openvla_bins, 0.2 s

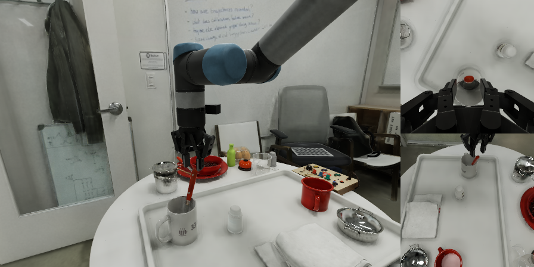R -20 81 541, 3 97 25, 81 12 -57, 37. Camera 414, -3 -97 -25

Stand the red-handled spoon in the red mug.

128 136 130 128 128 128 111
